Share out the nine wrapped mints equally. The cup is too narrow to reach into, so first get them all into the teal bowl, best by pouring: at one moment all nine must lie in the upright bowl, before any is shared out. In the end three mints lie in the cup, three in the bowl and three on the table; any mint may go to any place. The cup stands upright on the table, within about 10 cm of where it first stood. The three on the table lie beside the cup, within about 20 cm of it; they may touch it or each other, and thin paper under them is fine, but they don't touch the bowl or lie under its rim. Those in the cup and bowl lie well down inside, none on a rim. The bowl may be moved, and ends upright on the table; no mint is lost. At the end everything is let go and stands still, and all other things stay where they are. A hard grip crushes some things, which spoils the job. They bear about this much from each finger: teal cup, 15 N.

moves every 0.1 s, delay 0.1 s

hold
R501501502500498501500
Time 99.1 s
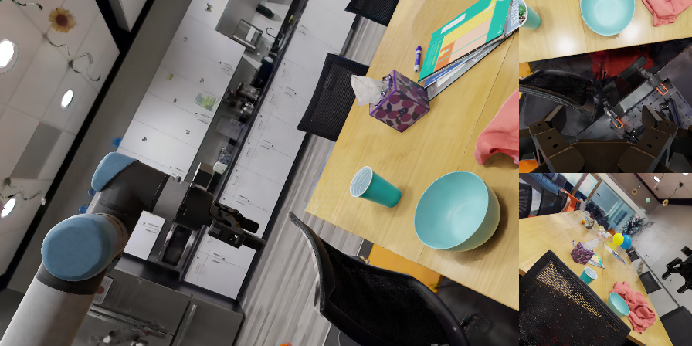C512 R411549371499600499533499406085

R502503505501496502500
R502504508501493503500
R503506509501491504500
R504507511501489506500
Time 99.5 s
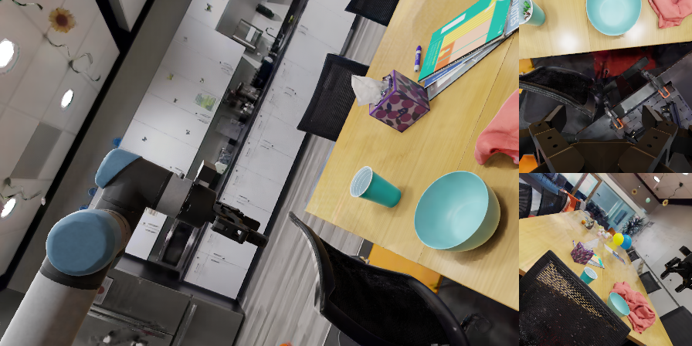C512 R412550373497600499539501408085

R505509514502487507500
R505510517503486508500
R506512518504484508500
R507513519505482508500
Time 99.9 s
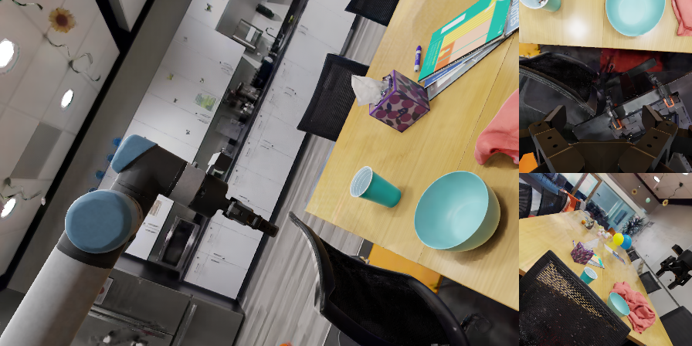C512 R413553378489599501554507416085

R508514521506481509500
R509515523507480509500
R510516524508480510500
R510518524509479510500
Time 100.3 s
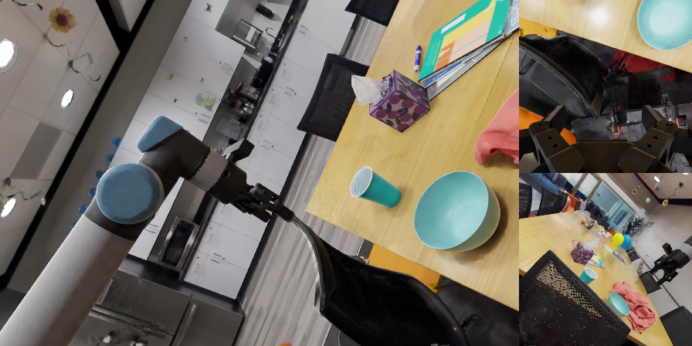C512 R416558386477597504571520432085

R511519525511478510500
R511521526512478510500
R512522526514478510500
R513523527515478510500
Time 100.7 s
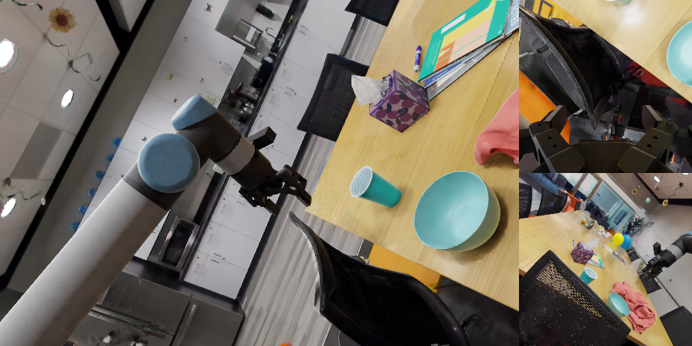C512 R420565396463593509583537458085

R513524527516478509500
R513525527517479509500
R514526526518480508500
R515527526520481508500
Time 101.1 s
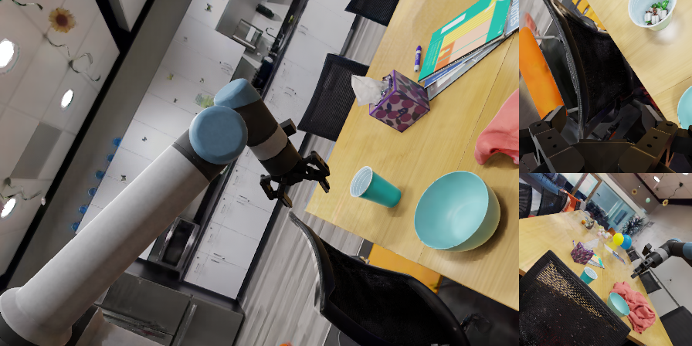C512 R424574406449585515585552491085

R515529525521482507500
R514530525521483507500
R514530524522484505500
R515530523522485505500
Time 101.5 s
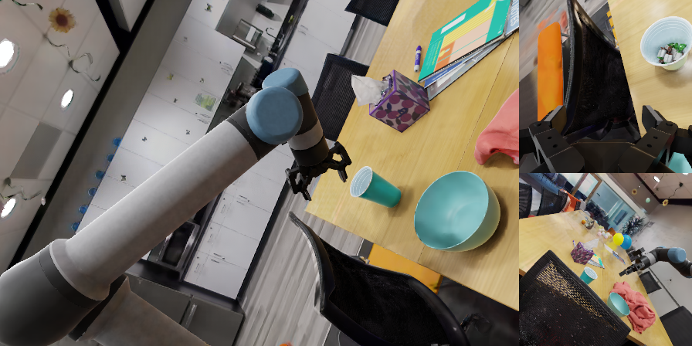C512 R430584416437575523578558525085

R515531521523486504500
R515531520522488503500
R514531519522489502500
R514531518522491502500
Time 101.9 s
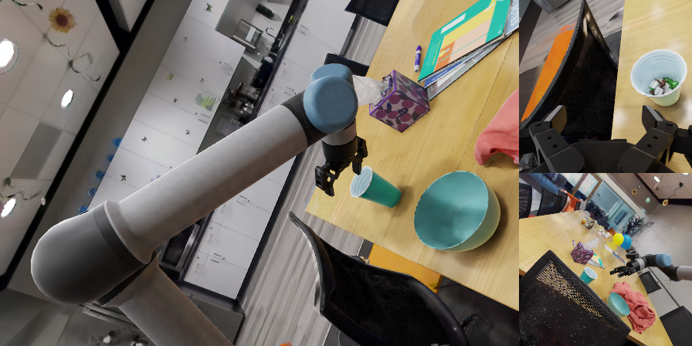C512 R435595424429564531568550553085

R513531517522492501500
R512530515521493501500
R511529514520494500500
R511528513518495500500
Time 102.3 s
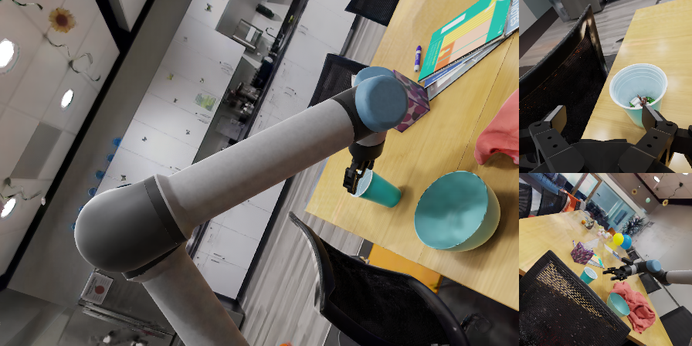C512 R439606430425553539561533572085

R510527511517496499500
R510525510516497499500
R508524508515498498500
R507521507513498499500
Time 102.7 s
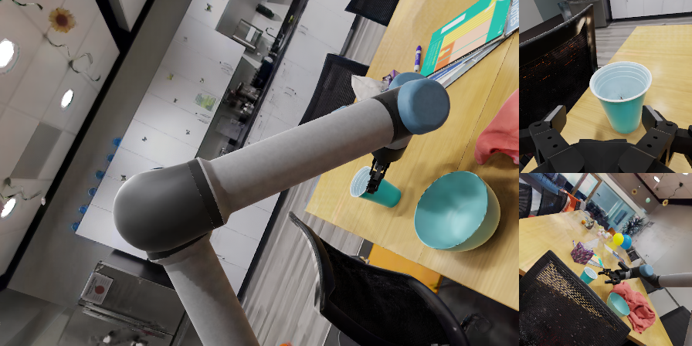C512 R443615435423544546557516581085

R506519505511499499500
R506516504509499499500
R504513503507500499500
R503510502505500499500
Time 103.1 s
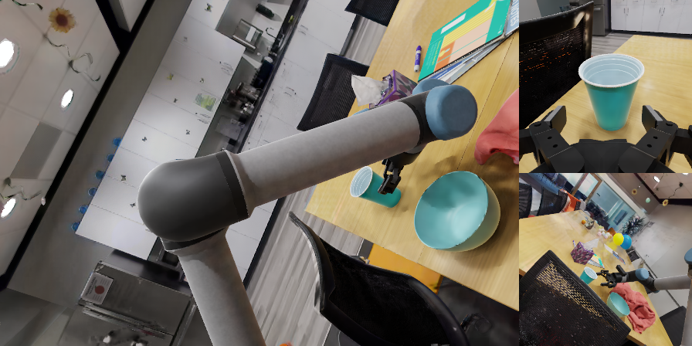C512 R445621437423539550556503583085

R501506501503500500500
R501503500
hold
hold
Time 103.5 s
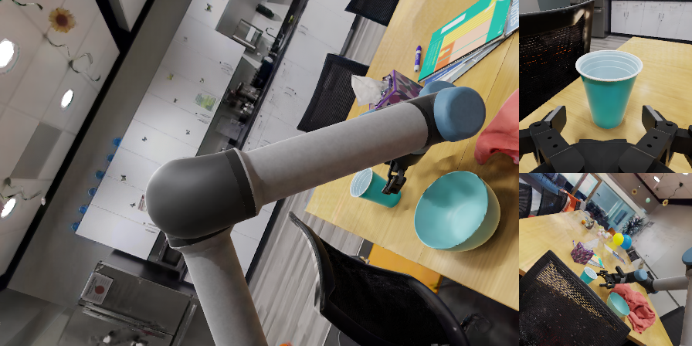C512 R445623437423538551555500583085

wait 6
R496504503
R493508507
R491511510
R491510510
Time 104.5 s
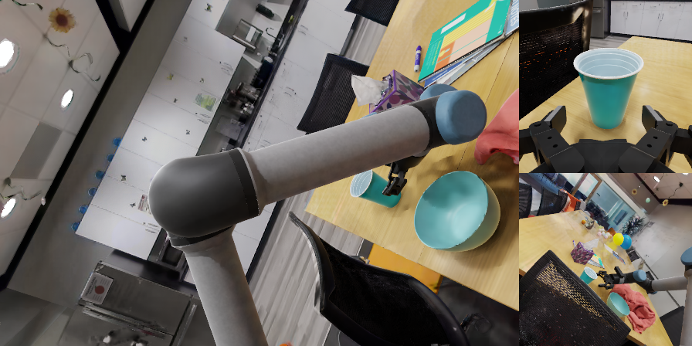C512 R444625439423537552556500583085

R491509509
R489507509
R488507509
R487506509
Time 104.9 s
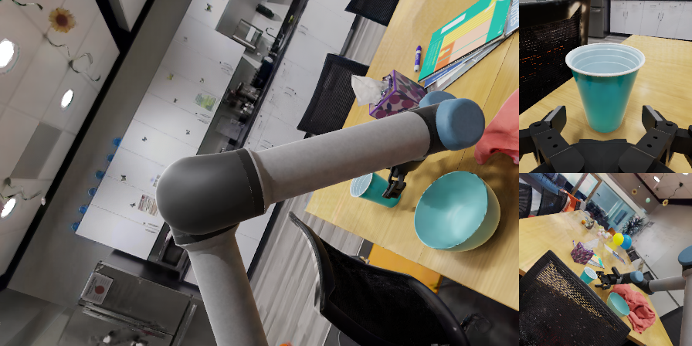C512 R441628442423537552556500583085

R488506508
R489505507
R490505507
R491505506
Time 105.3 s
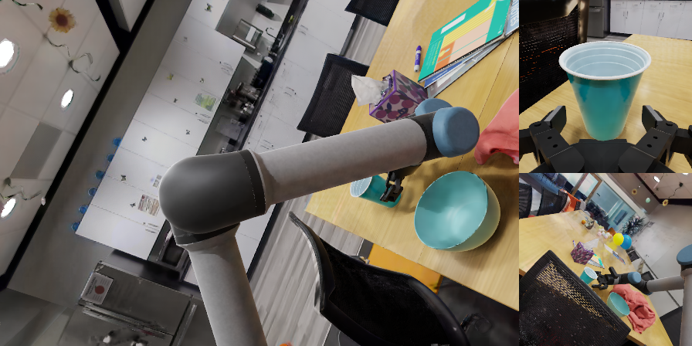C512 R438630444423537552556500583085

R491504506
R492503505
R492503505
R494503504
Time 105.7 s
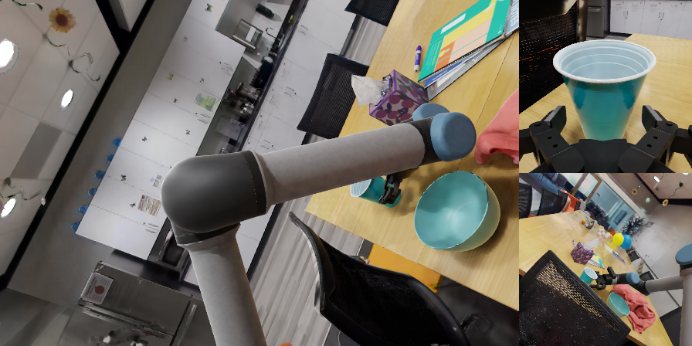C512 R435631446423537552556500583085

R494503504
R494502504
R494502504
R495502503
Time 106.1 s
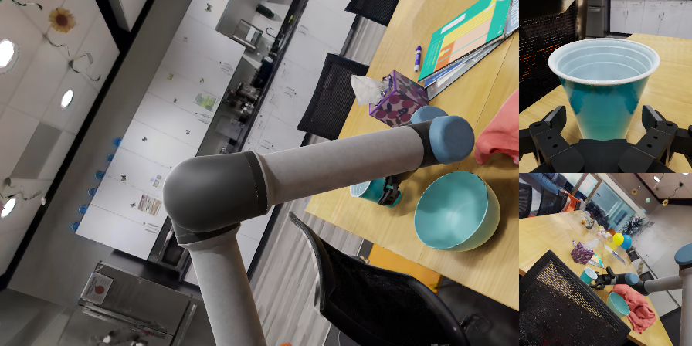C512 R434632447423537552556500583085

R495502503
R495501502
R495501502
R496501502
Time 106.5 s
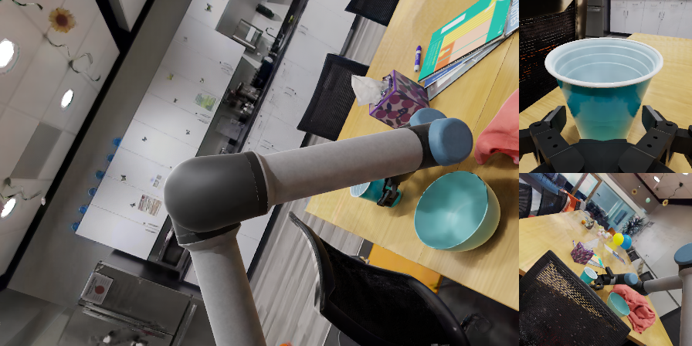C512 R433633448423537552556500583085

R496501503
R496501503
R496501503
R496501502
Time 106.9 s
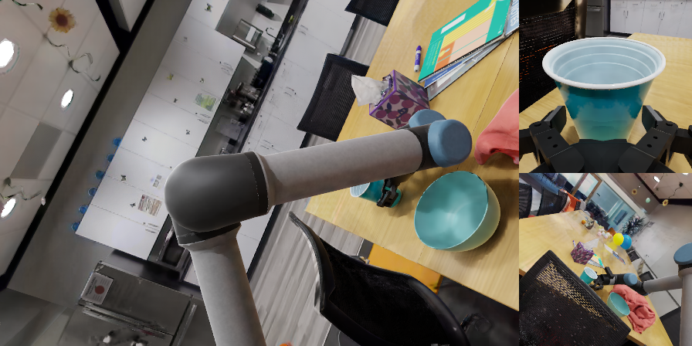C512 R432633448423537552556500583085

R496501502
R496501502
R496501503
R495501502
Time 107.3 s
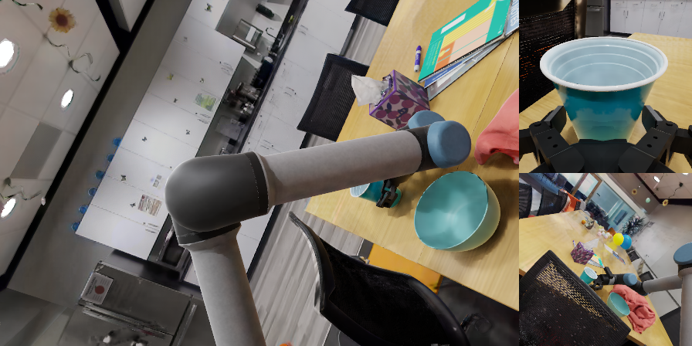C512 R431634449423537552556500583085

R496501502
R497501501
R498500502
R498500501
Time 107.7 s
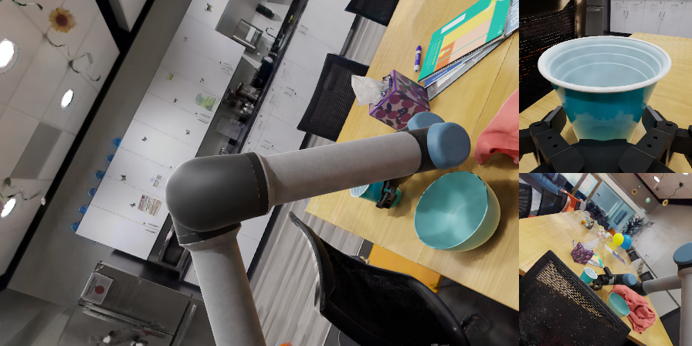C512 R430634449423537552556500583085

R498500501
hold
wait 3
R500500500500500500490
R500500500500500500490
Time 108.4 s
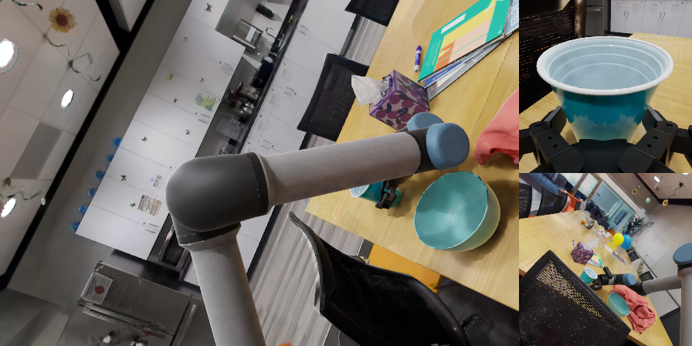C512 R430634449423537551556500583085

R500500500500500500490
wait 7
R500494500
R500488500
R500483500
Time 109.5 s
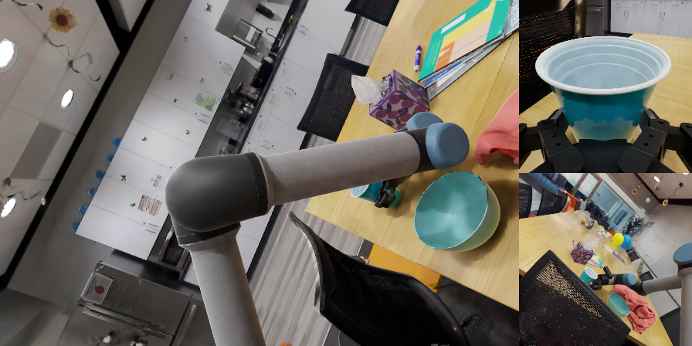C512 R430633449423537551556500583075

R500483500
R500482500
R500487500
R500493500
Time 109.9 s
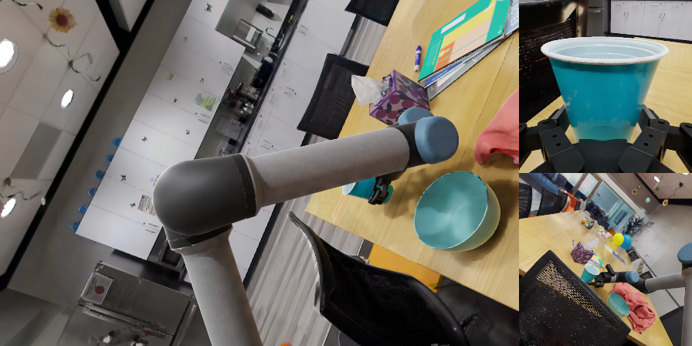C512 R430628449423537551556500583074

hold
hold
hold
hold
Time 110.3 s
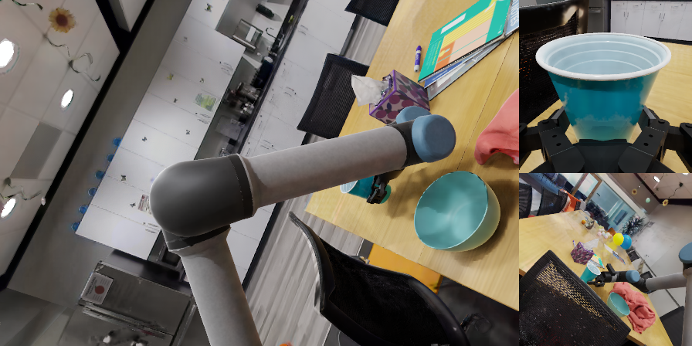C512 R430627449423537551556500583074

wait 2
R500502500
R500505500
R500508500
R500510500
R500510500
R500509500
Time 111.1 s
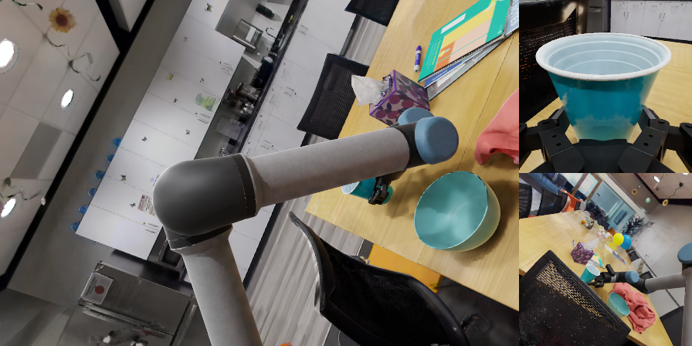C512 R430629449423537551556500583074

R500507501
R500507501
R501507500
R501507500
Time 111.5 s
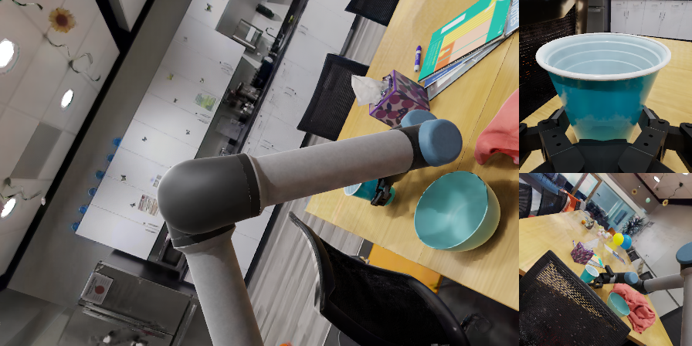C512 R430631449423537551556500583074

R501507500
R501506500
R501506500
R501506500
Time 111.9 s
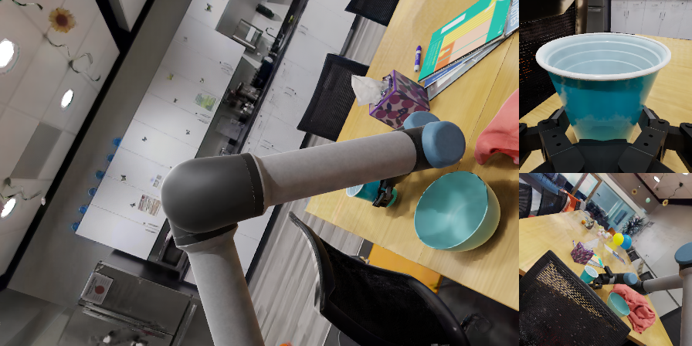C512 R430632449423537551555500583074

R501505500
R501504500
R501504500
R501505500
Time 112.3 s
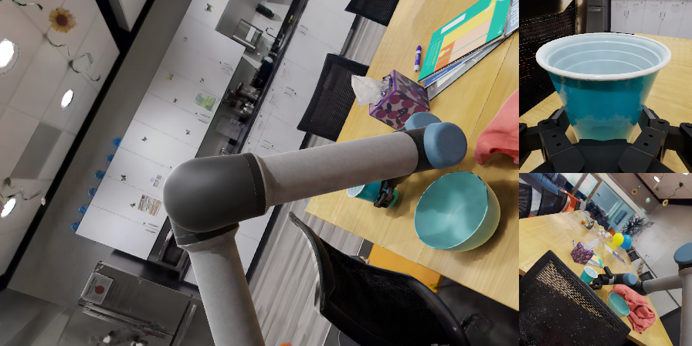C512 R430633449423537551555500583074

R502505500
R502505500
R501505500
R501504500
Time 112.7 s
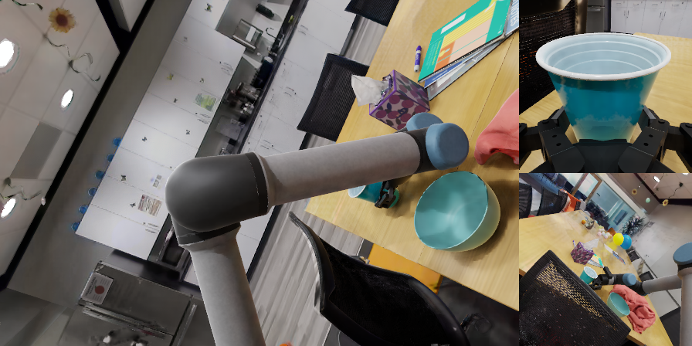C512 R430634449423537551555500583074

R501503500
R501503500500500500510
R501503500500500500510
R501503500500500500510
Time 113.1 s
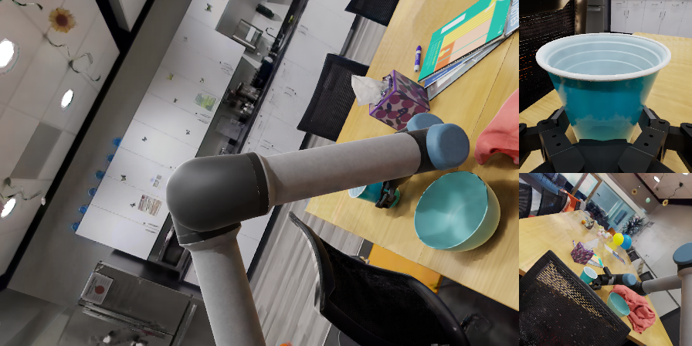C512 R430634449423537551555500583080

hold
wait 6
R500498500
R500496500
R500496500
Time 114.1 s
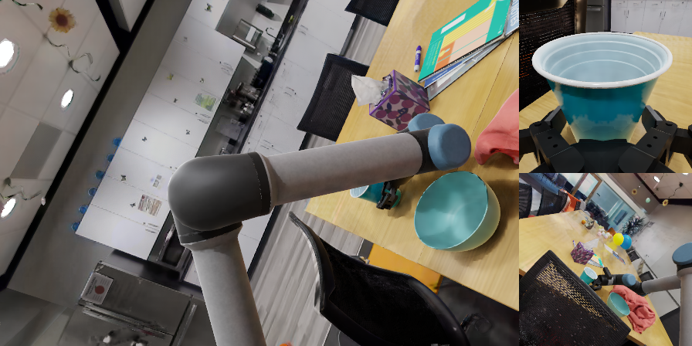C512 R430635449423537551555500583085

R500497500
R500498500
R500498500
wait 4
R500499500500500500490
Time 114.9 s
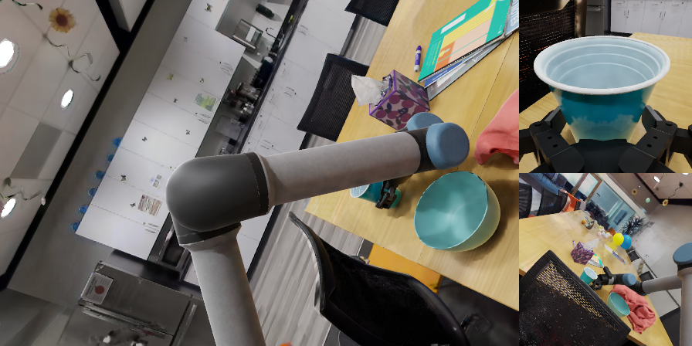C512 R430634449423537551555500583085

R500500500500500500490
R500500500500500500491
hold
hold
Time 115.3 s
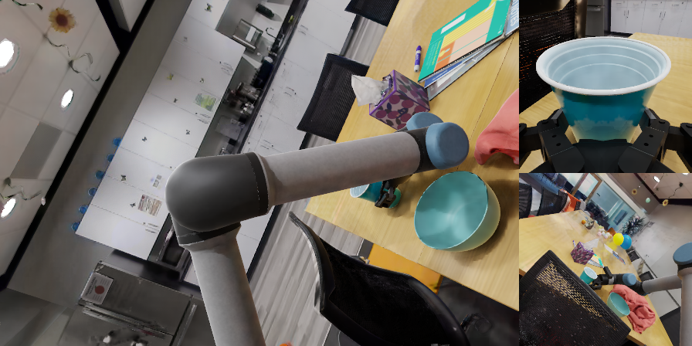C512 R430634449423538551555500583075

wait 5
R500494500
R500488500
R500484500
R500484500
R500483500
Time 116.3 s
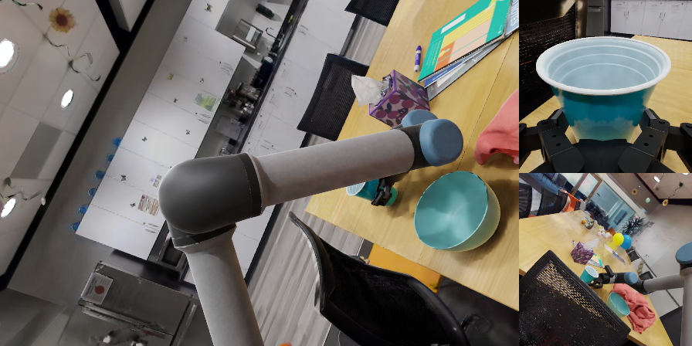C512 R430630449423537551555500583075

R500488500
R500494500
hold
hold
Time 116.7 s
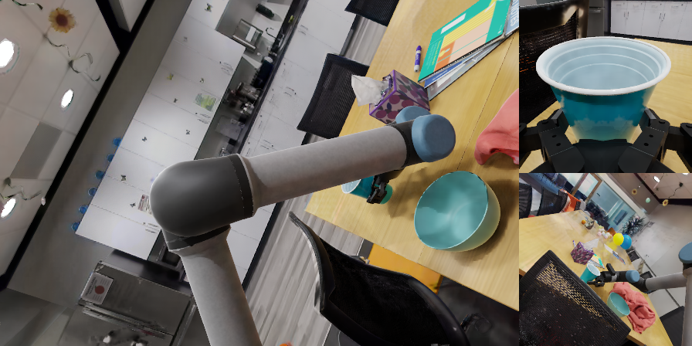C512 R430627449423537551555500583075

hold
R503496496503498499500
R506492492506496498500
R508490490507494497500
R509491490507494497500
R510491490508493497500
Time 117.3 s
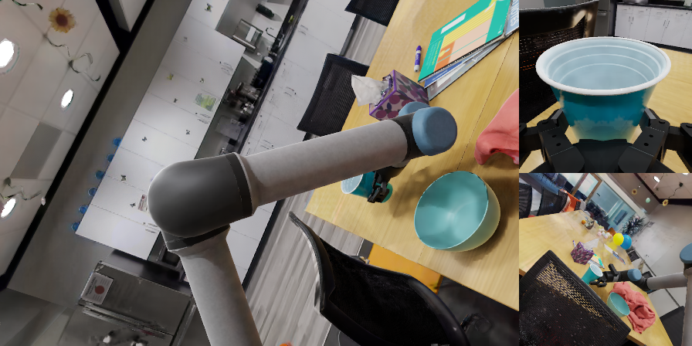C512 R432624447421536550551494586075

R510491490509493497500
R510491490508493497500
R510493489509493496500
R510495488510492496500
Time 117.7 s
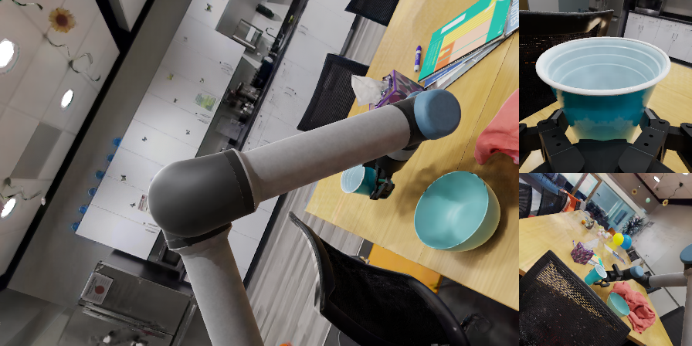C512 R435621443418534546543483589075

R510496488511491496500
R507499493507494498500
R507499492507494497500
R508499491509492497500
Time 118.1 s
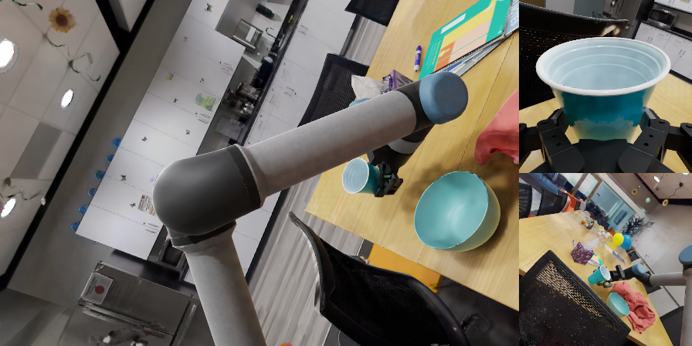C512 R438619439415532542534471590075

R510498489511491496500
R510499489511491496500
R510499488511491496500
R509499488511491496500
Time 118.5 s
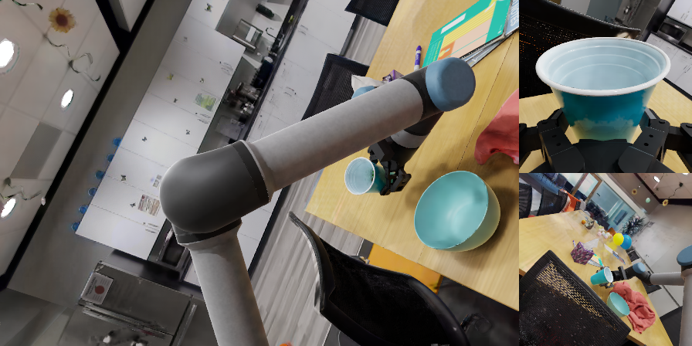C512 R441617435412531537522458588075

R509499488511491496500
R510499488511491496500
R510499489510491496500
R510499489510491497500
